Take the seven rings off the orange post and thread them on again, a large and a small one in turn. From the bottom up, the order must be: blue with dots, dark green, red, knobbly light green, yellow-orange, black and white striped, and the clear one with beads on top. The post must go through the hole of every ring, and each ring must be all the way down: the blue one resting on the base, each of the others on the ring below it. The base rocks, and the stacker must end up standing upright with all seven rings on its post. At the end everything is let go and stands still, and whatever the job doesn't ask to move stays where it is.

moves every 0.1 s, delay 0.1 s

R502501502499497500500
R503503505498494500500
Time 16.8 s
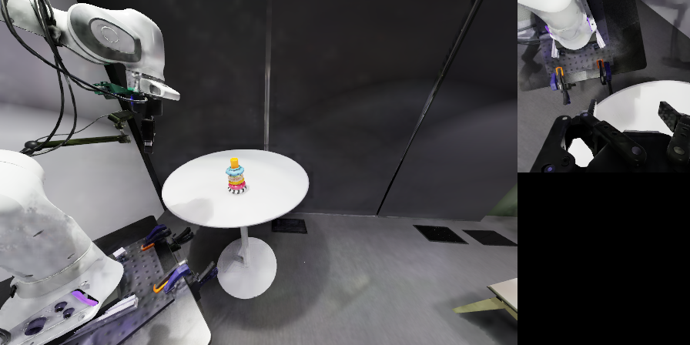C529 R408546368478596483448503585084e356463282

R507506510495487499500
R512508515492482498500
R516509521490478497500
R519509526489475498500
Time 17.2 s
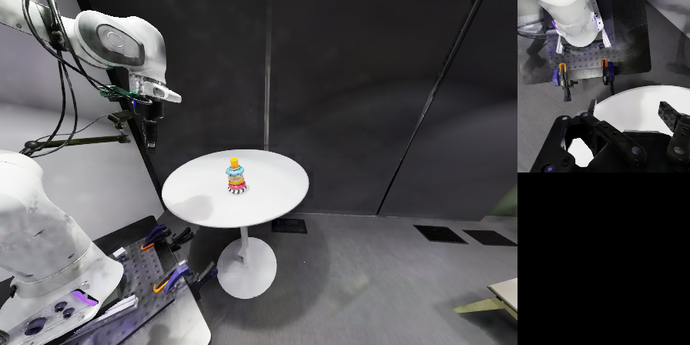C529 R409548368482596477439507579084e359462285

R520509528488474498500
R521508529488474499500
R521508530488474499500
R521508530489474499500
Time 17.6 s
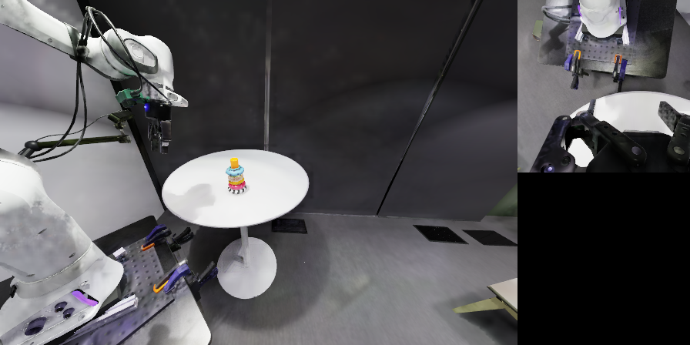C529 R412552374492593463422517560084e367458295

R521508530489474499500
R520508529489473499500
R520507529488473499500
R519507529488474499500
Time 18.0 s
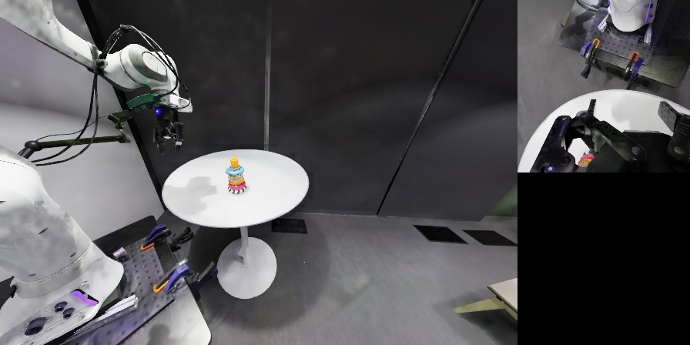C529 R417556380505588453409524535084e374456306

R519507529488474499500
R518507528488474499500
R518506527488475499500
R518505527488475498500
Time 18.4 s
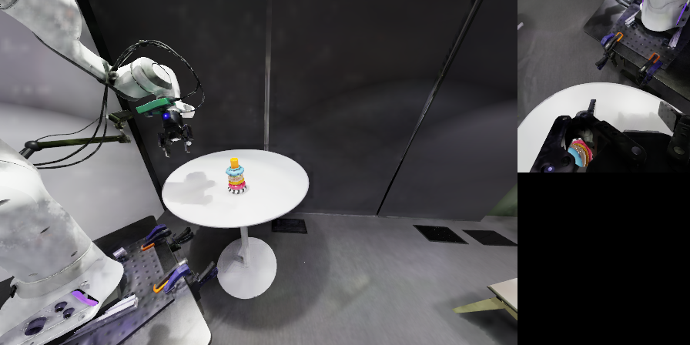C529 R422559387520583447404528507084e380457316

R518505527487475498500
R518505527487475498500
R517506527487475498500
R517506527488475499500
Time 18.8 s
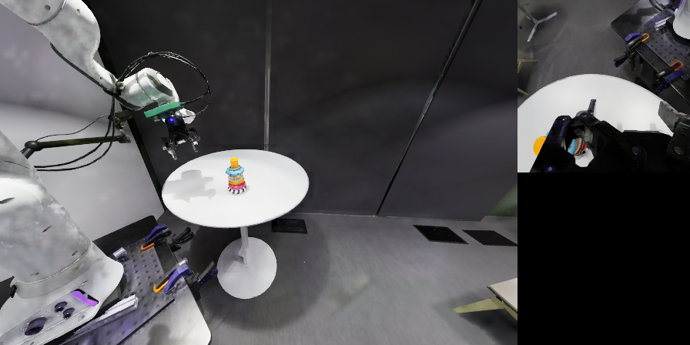C529 R426563393536576446407530479084e385459324

R517506527488475499500
R518506528488475498500
R518506529488475498500
R517507530489475498500
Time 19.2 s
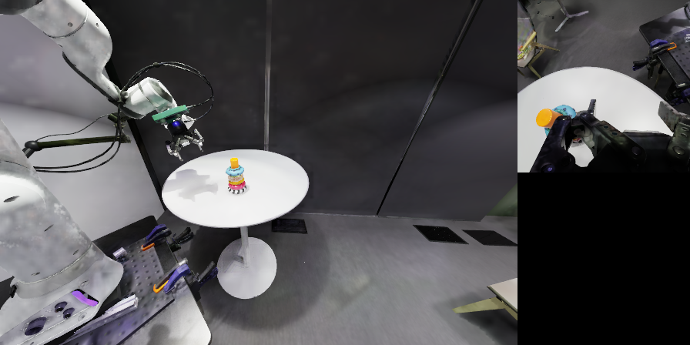C529 R430565399551568448416528453084e387461330

R516508531489475499500
R516509531489474499500
R517509531489474499500
R517510530490474499500
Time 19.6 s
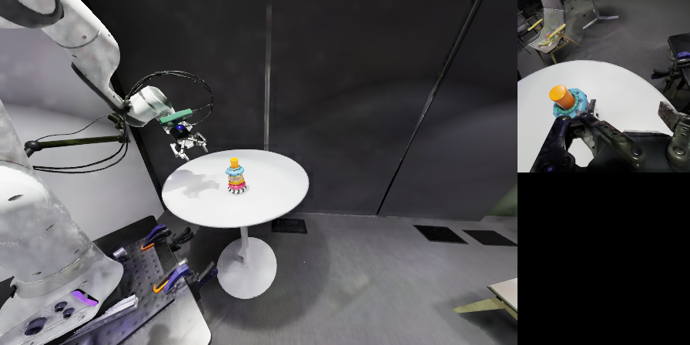C529 R435568406565561455432522431084e389463335

R516510529490474498500
R516510527489474498500
R515510525489474498500
R513510524490475498500
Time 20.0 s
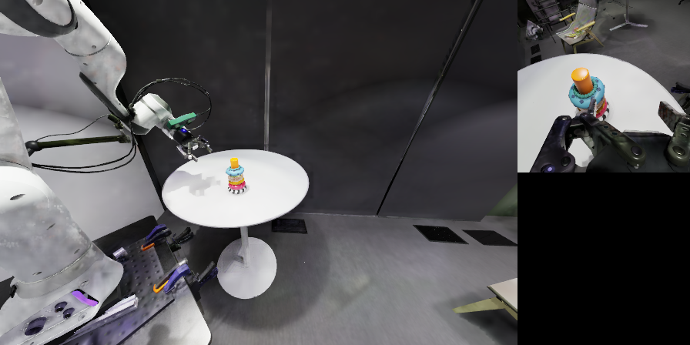C529 R439571414576556467452515414084e390464338

R510507518492481499500
R509506515493484499500
R509504514494485499500
R510504514495486499500
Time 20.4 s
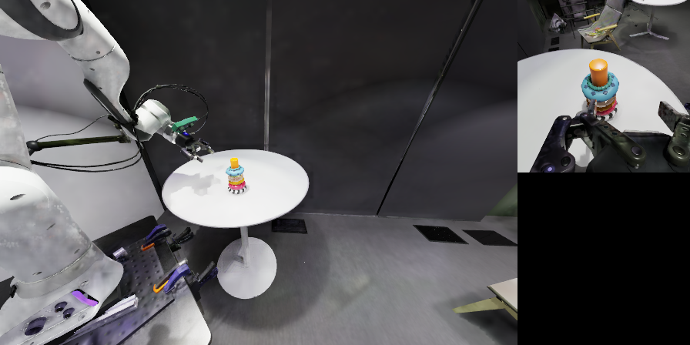C529 R442574419582552478470508405084e391465339

R510504512496487500500
R510504511496489500500
R510503511496489500500
R509502510496490500500
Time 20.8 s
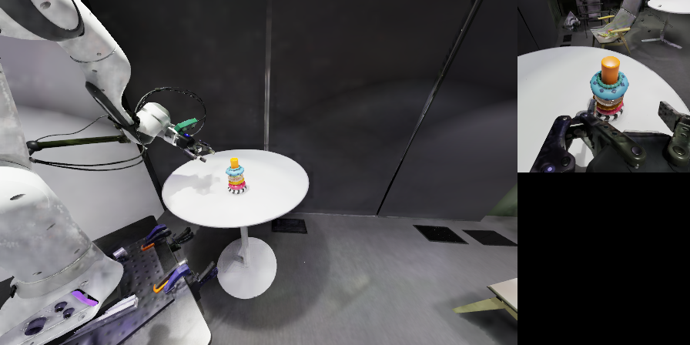C529 R443576422585551485481503402084e391465339

R508502508497492500500
R508502507498493500500
R507501505499495500500
R506501504499496500500
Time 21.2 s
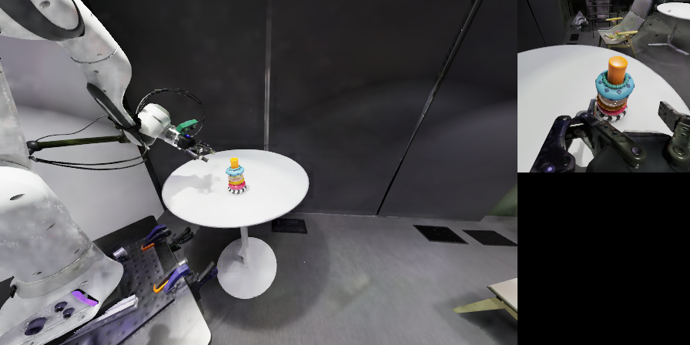C529 R444576424586550489487501401084e392465339

R505500503
R505500503
R505500503
R505500502
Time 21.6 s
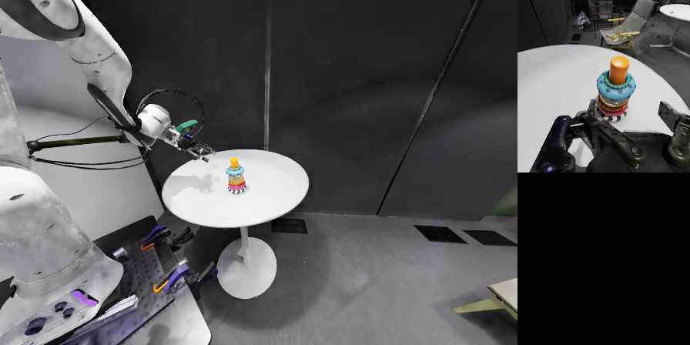C529 R444576424586550491489500401084e392465339

R504500501
hold
hold
hold
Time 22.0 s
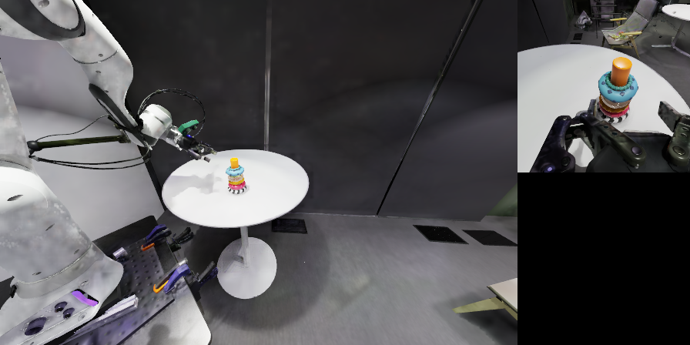C529 R446577424586550492490500400084e392465339

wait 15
R506501499
R514504498
R526508496
R537512495
R543516494
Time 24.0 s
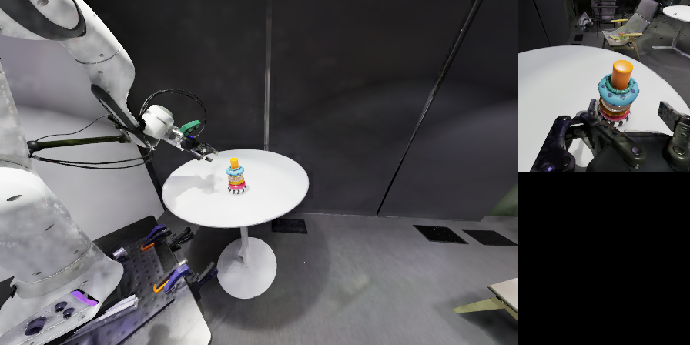C529 R449577424587549492491500400084e393465339

R544519495
R531517498
R527517499
R524516501
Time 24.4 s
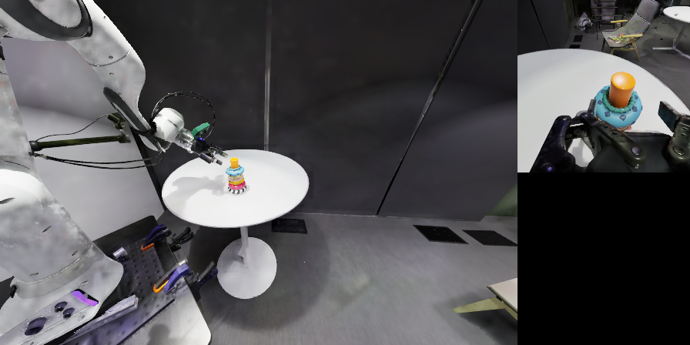C529 R461580421587549492491500400084e397466339

R524515502
R523516503
R520516504
R517515505
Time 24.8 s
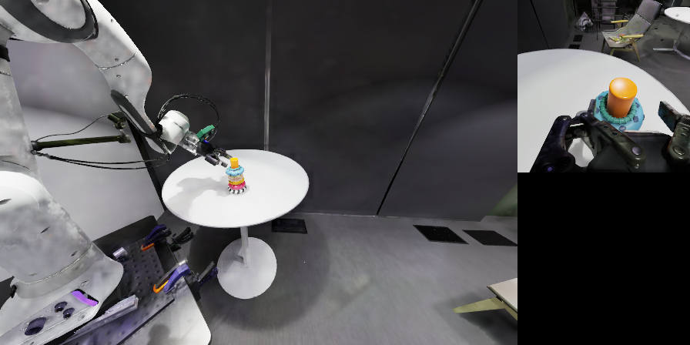C529 R467582420587549492492499400084e399467340

R514515507502502501500
R512515507502502501500
R512516508502502501500
R511515507502502501500
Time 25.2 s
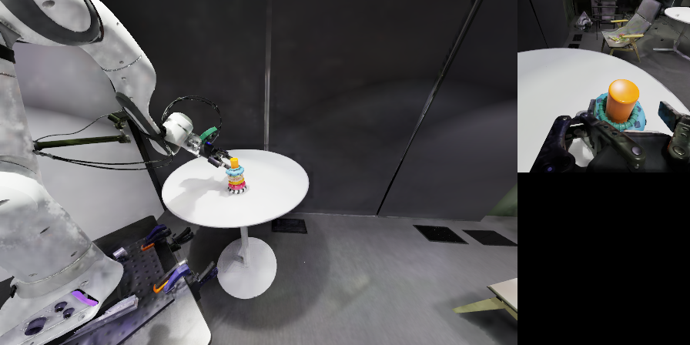C529 R470584419587549492492498400084e401467341

R510515507502502501500
R509515507503502501500
R508513508503502501500
R507511508502502500500
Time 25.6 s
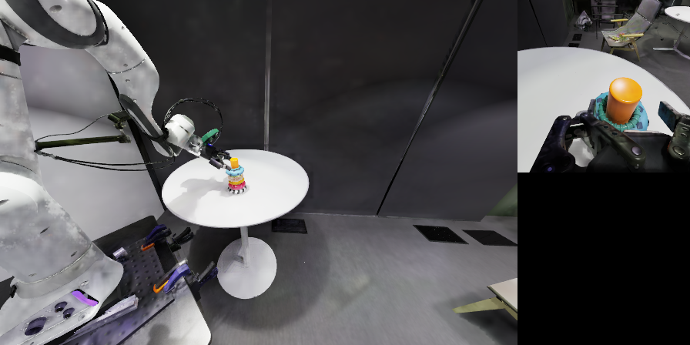C529 R471586419586550492492498400084e402468342

R506509508
R506508507
R506507507
R506507506502502500500
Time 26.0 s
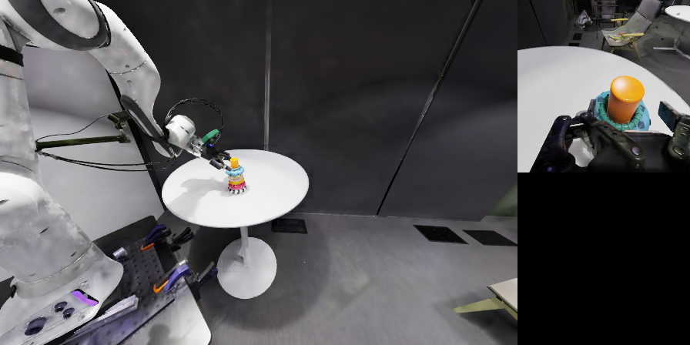C529 R471587420586550492492498400084e402469342

R506507505502502500460
R505505503501502500460
R503503502500501500462
R501500500500500500472
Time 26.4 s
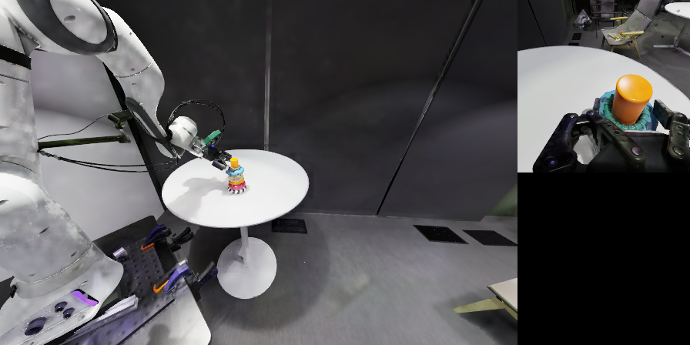C529 R473589421586550491490500400069e404470344

R499499499500500500480
R498499498500500500480
R498499498500500500480
R498499498
R498499498
R498499498
R498499498
R498499498
R498499498
R498499498
R499499498
R499499498
R499499498
R500499498
R500498499
R500498499
hold
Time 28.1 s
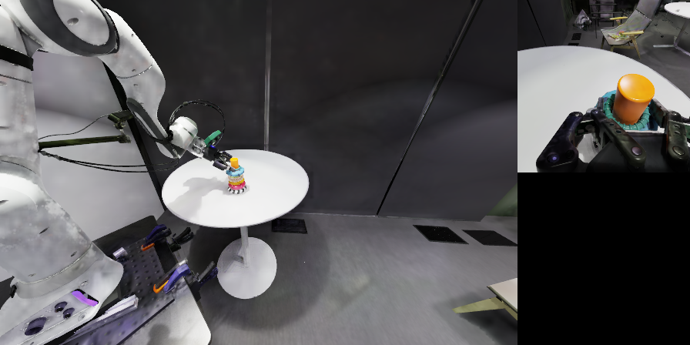C529 R473589421586550491490500401064e404471344

hold
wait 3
R499493499
R499487498
R499476498
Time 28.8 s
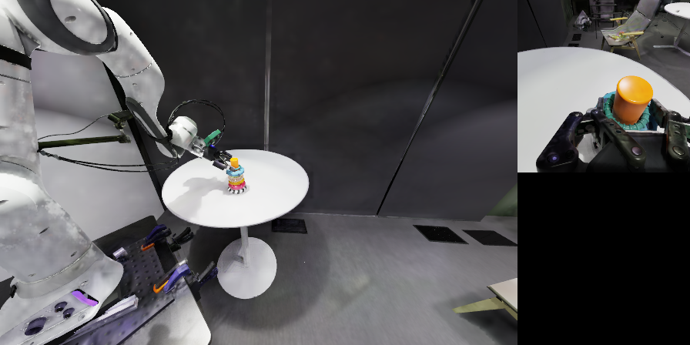C529 R473588421586550492490501401064e403470343

R498468497
R498454497
R497443497
R492440489
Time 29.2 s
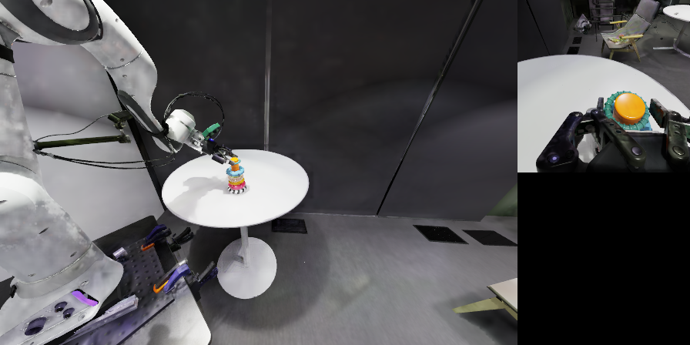C529 R473578421587549491489502401064e400466339

R487441480
R480461468
R475480460498498502490
R472495455498498502490
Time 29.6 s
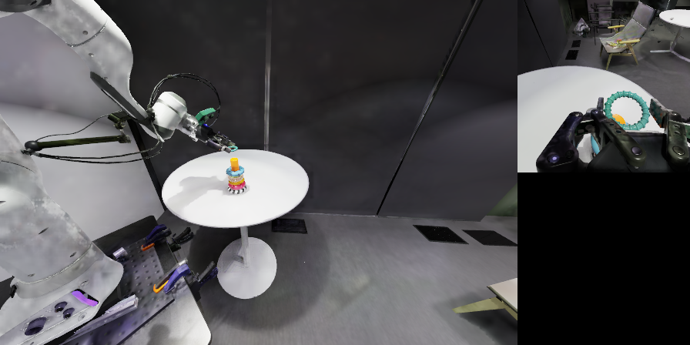C529 R470561417587548491489502401064e391460328

R478502464498499503490
R478507466
R478510467
R475514464
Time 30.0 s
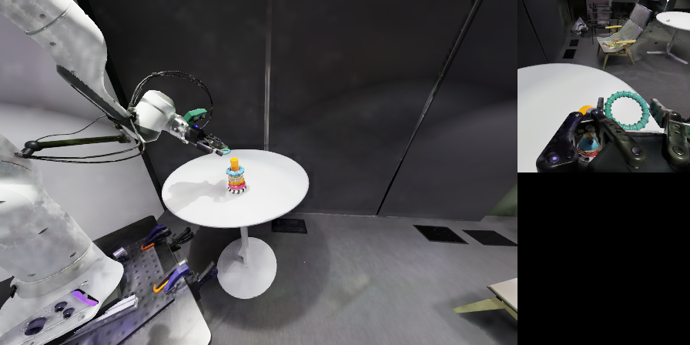C529 R464561405587548490489499401064e384457319

R479511472
R481518477
R482526481
R482535481
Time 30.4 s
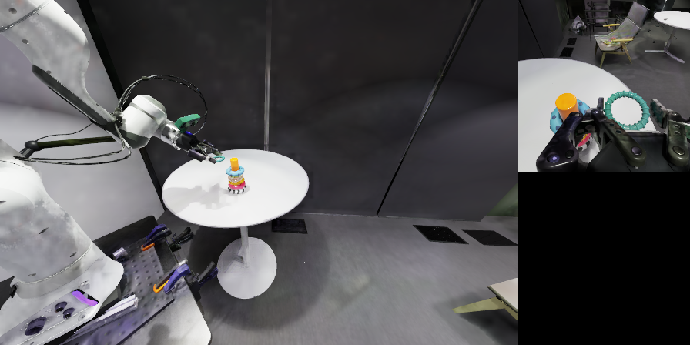C529 R459566395587549490489499401064e380457314

R486528489
R491533497
R495538505502497501490
R497548508501497501490
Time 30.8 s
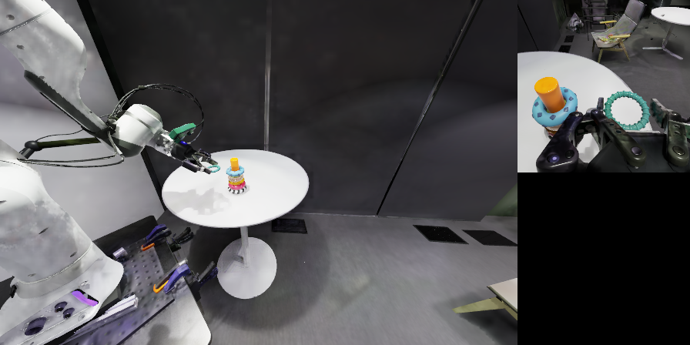C529 R455574389586549489488499401064e380457315

R498543509
R498547510
R500548511
R502552512
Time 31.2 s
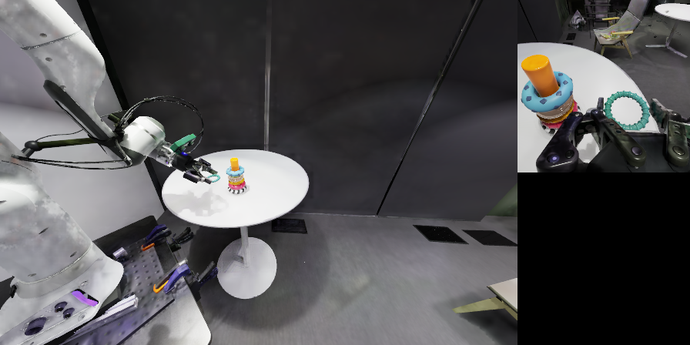C529 R454586387586550491490500401064e385458322

R503543514
R503546515
R504548516
R505550515
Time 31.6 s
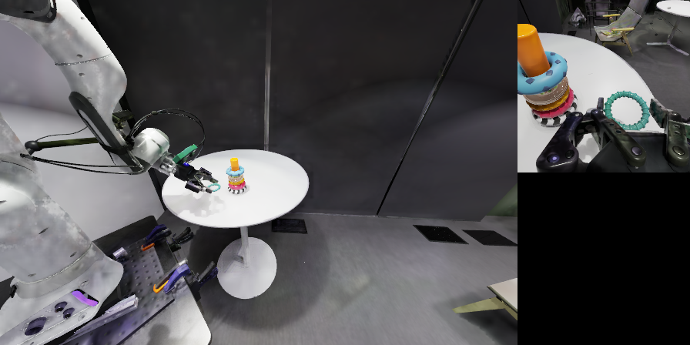C529 R453597387586550491490500400064e393462331

R505551514
R504547513
R504541513
R504535514
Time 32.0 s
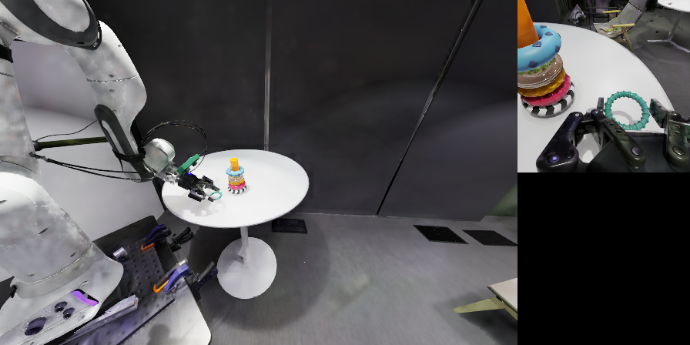C529 R453609387586551491490500401064e400467341

R504529514
R504525513
R504522512
R504520511
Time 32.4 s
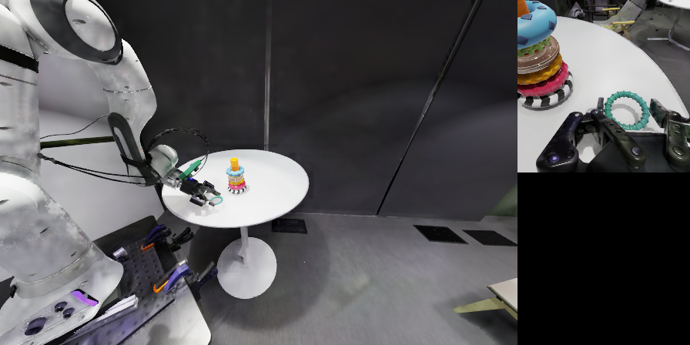C529 R453615388585551491490500401064e404472346

R504517511
R504516511
R504517511
R504516511
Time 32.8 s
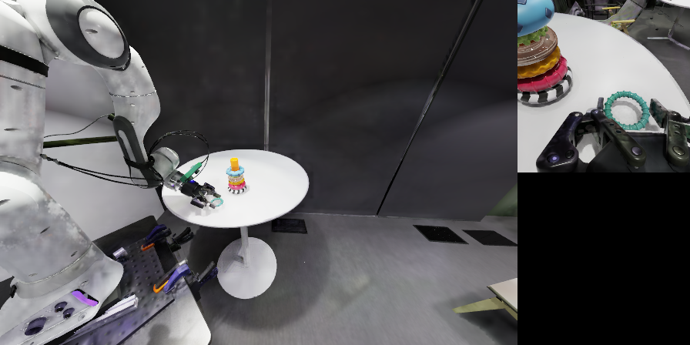C529 R453618388585551491489500401064e406474349

R504514510
R504511510
R505509510
R505508510
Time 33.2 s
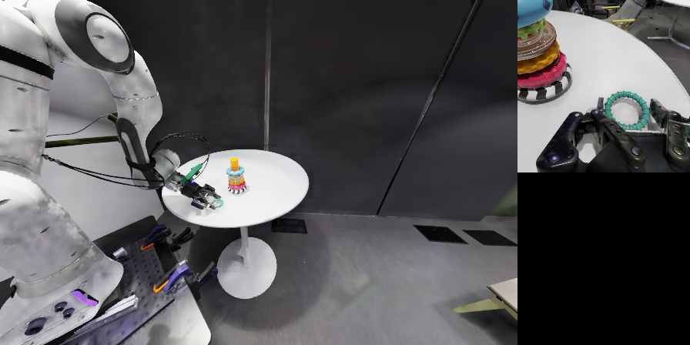C529 R453620388585551491489499401064e406475350

R504508510500499498520
R503508508500500499520
R501507505500500499520
R501504503500500500513
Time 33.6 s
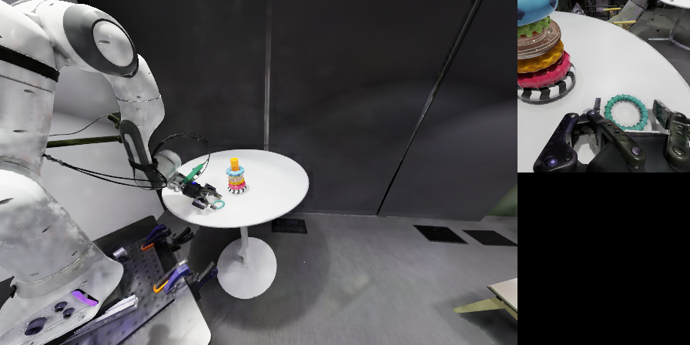C529 R454621390586550491490500401076e407477352

hold
hold
R500497499
R500497499
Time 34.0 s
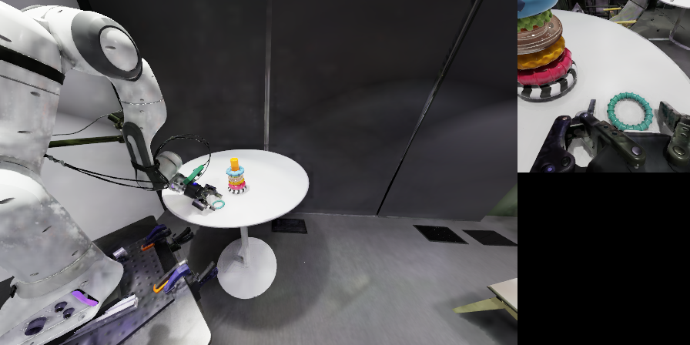C529 R454622391586550491490500401084e407478353

R500497499
R500497499
R500497499
R500497499
R500498499
R500498499
R499498499
R499498498
R499499498
R499500498
R499500498
